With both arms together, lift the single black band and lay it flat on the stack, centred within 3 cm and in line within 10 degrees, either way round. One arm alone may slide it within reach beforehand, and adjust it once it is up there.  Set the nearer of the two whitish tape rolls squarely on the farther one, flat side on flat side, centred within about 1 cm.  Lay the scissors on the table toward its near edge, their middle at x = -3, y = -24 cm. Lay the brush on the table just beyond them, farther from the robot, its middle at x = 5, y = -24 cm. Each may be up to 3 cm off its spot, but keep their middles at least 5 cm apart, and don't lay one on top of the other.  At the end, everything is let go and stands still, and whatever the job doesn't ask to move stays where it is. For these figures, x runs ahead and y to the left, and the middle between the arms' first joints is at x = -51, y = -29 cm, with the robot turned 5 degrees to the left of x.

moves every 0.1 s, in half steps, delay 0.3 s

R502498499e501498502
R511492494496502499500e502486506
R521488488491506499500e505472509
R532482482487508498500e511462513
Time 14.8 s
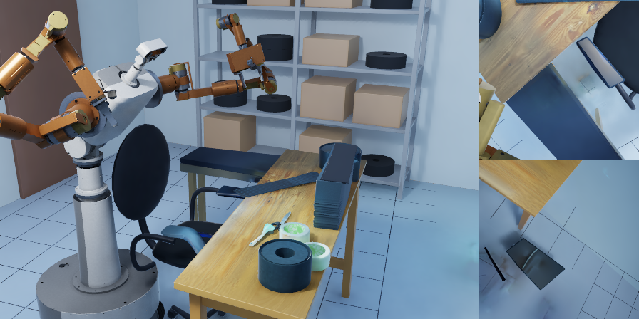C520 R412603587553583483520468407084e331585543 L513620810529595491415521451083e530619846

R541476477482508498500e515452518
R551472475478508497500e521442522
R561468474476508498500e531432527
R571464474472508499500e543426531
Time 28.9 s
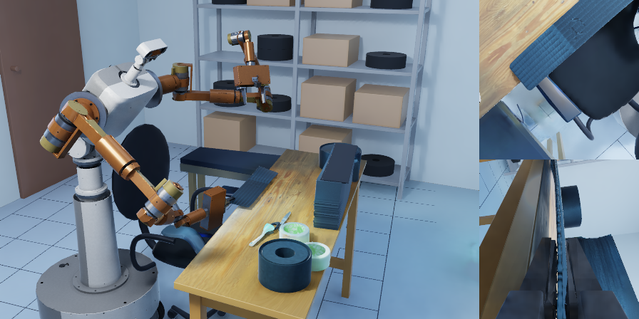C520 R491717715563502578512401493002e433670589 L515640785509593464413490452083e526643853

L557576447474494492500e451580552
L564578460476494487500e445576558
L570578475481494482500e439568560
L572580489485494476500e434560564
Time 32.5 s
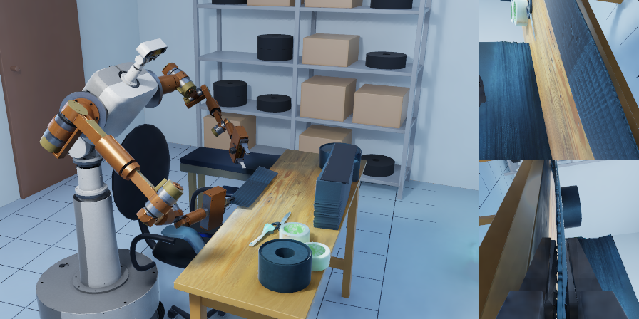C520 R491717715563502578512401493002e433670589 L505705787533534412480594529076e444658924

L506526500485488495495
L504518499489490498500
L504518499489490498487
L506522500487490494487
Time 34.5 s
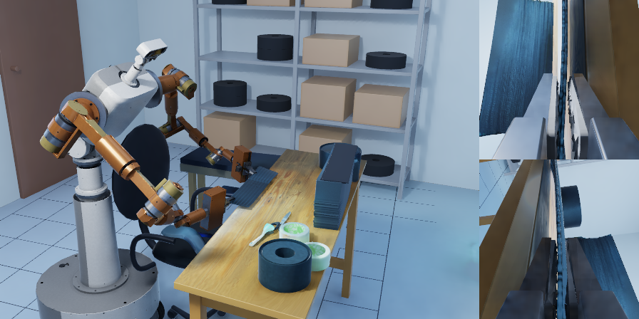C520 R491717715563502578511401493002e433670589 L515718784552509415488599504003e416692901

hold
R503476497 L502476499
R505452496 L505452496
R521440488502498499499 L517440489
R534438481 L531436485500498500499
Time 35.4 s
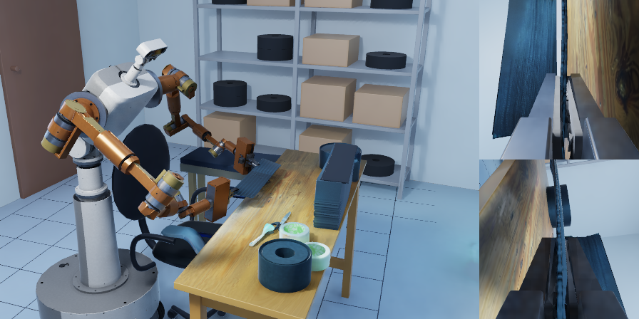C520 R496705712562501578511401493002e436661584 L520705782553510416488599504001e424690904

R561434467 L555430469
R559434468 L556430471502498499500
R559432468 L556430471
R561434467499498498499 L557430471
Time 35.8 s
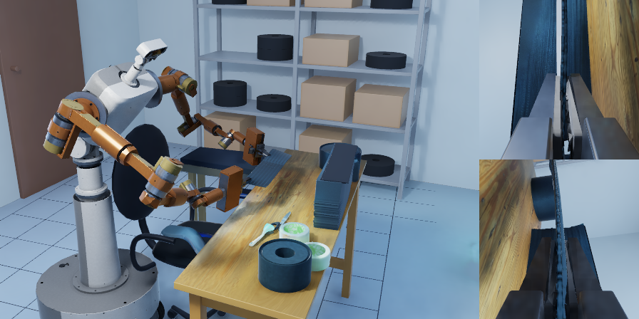C520 R510690705561501579512401492002e438649579 L533690775554510416487599504001e444688904

R561434469 L557428471
R559434468 L556428471
R553442470 L550436473499498498500
R547448477500498500499 L542444476
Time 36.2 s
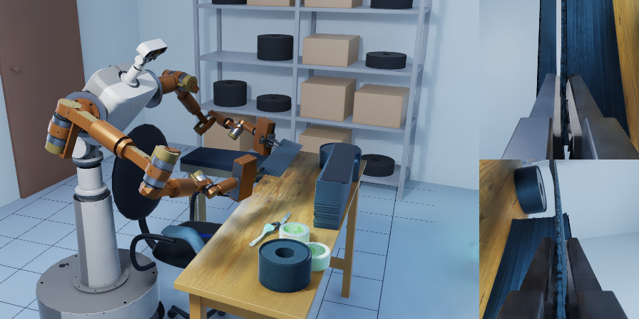C520 R522676699560501580512401492002e438641576 L544676769555511417487599505001e463683902

R525470487 L525466487e543468495
R507490495 L508488497e518480504
hold
hold
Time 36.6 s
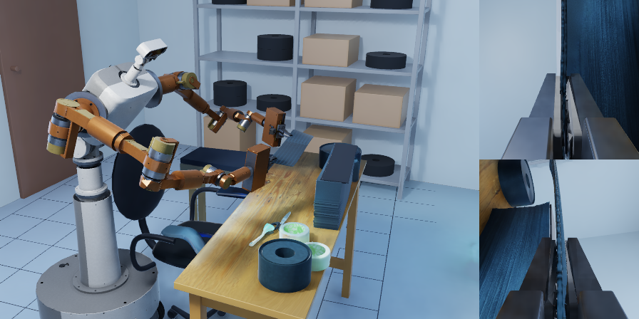C520 R531665694560500580511401492002e438636574 L553665764556510418488599504001e477677900

hold
R511502494501500497499 L511502494
R520504491 L521504488
R523506487499502498499 L525504487499500498500
R523504487 L524502485
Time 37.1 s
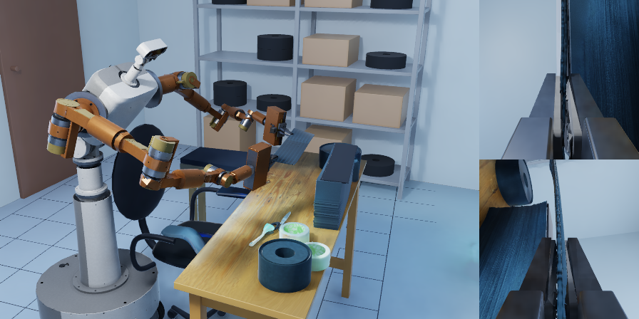C520 R532666694560500580511401492002e439635575 L554665764556511418488599505001e479676899

R523504487499500496499 L524504485499500498500
R514502493 L516502490
R515502495 L516502492
R521504488 L521504488499500498500
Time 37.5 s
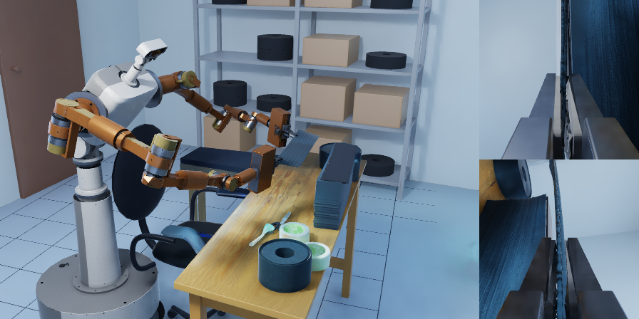C520 R537667691560499580510401492002e440634576 L559666761556510417489599505001e482676896

R523504487499502496499 L525504487
R523504487 L524504485499500498500
R525504487 L522502486
R523504487499500498499 L523502487499500498500
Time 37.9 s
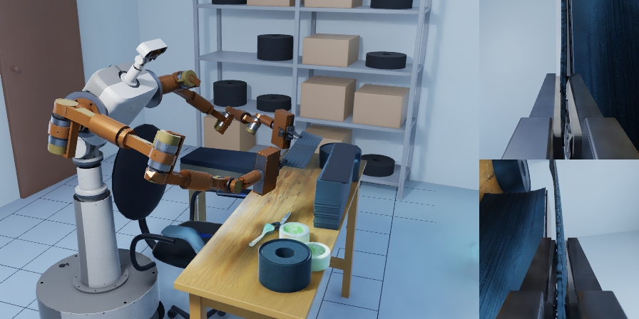C520 R541668689560499580508401492002e442632579 L563667759555509417490599504001e485677893

R523504487 L523504487
R523504487499500496499 L524504485499500496500
R523504487 L524504485
R525504487 L525504487
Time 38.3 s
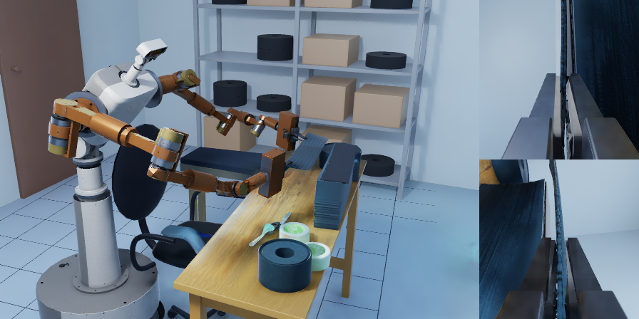C520 R546669686561498579507401493002e444631581 L568668756556508417492600504001e487678890

R525504487499500498499 L525504487499500498500
R523504487 L523504487
R521506488499500496499 L522504486499500498500
R523506487 L525504487499500496500
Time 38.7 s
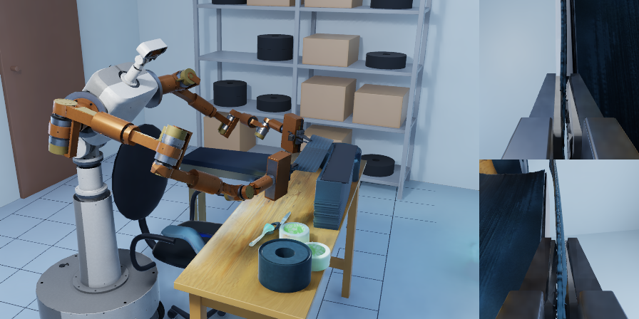C520 R551670684561498579505400493002e446630584 L573669753556507417494600504001e490680886

R523506487 L525506487
R524506489499500498499 L523508487
R520506491 L520504491499500498500
R520506491499500496499 L522506490
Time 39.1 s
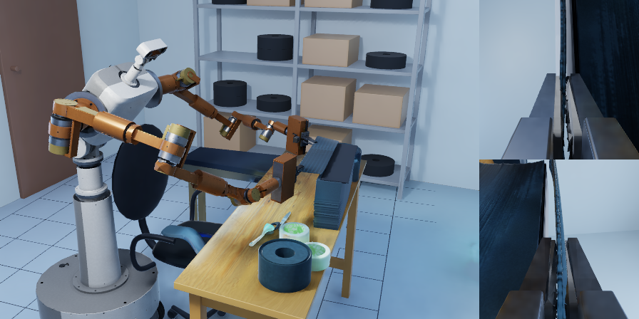C520 R556671681561497579503400494002e448630588 L578671750556505417495600503001e492681882

R523510492 L524510489499500498500
R515508495 L515506495
R516508496 L515508495499500498500
R521510494499502498499 L521512493
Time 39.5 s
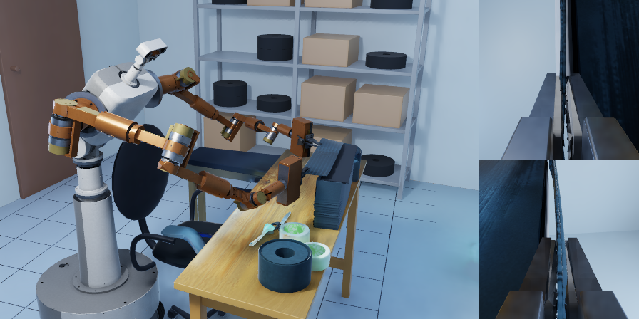C520 R560672679561497579501400495002e450631592 L582672748556504417497600503001e494682878

R514508497 L515508495
R513510495 L515508495499500498500
R521512493499500498499 L521512494
R516508496 L517508494
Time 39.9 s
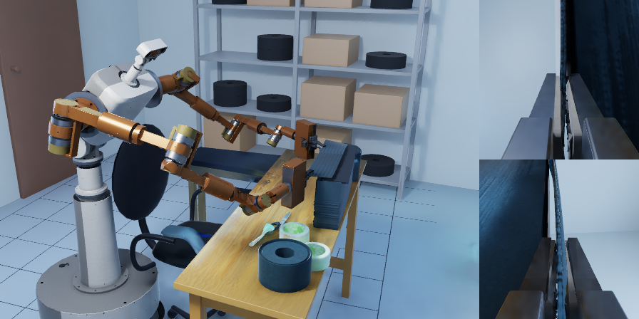C520 R563673678561496579500400495002e451633596 L586673747556503417498600502001e495683875

R504504501 L506502498498500501536
L502502499498500501536
L499504498500500500519
hold
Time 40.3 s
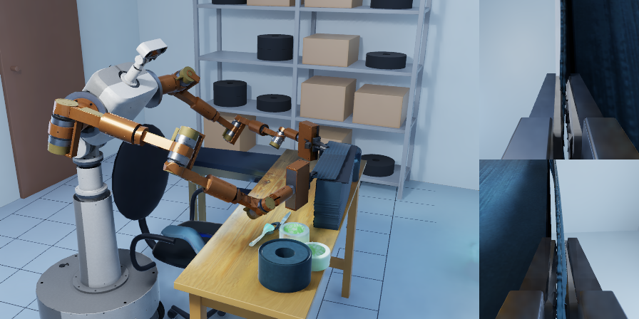C520 R566674677561495579500400494002e452635599 L589674746556502417498600501017e496684873

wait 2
R502500499500504500499 L489500504
R502498499500510500499 L479500507
R501498497500512500499 L476502509
R499500498500512500499 L476502509
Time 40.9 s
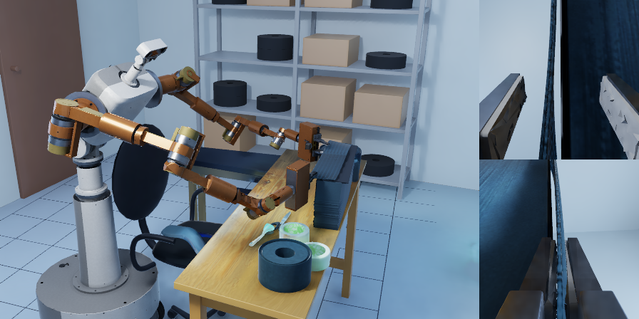C520 R566675677562495579499400495002e452635598 L588675747556502417498600501036e495684873

R500504500500506500535 L484502504
R500508500501502502535 L496502499
R491504503500502500519
R479502506
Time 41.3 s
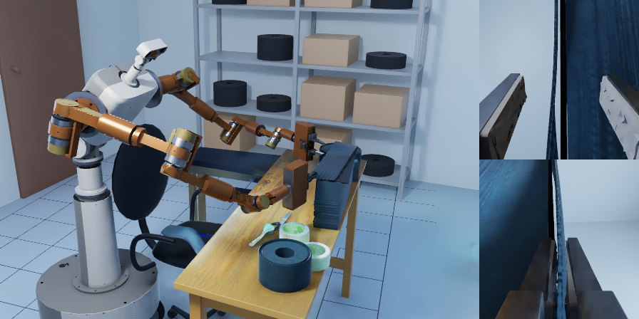C520 R566674677567495574498400495016e450636594 L584675748556502417498600501036e492686875

R482498504
R482498504
R477498508
R483498506
